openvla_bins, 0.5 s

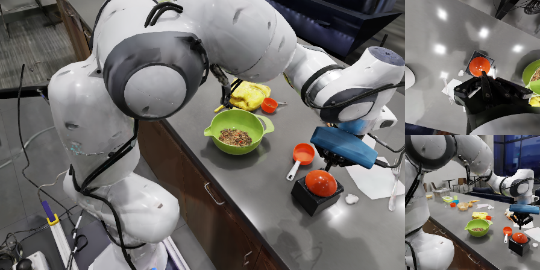R 347 86 777, 1 69 72, -79 -44 42, 0. Camera 787, 0 -69 -72

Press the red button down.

130 145 145 128 128 129 0
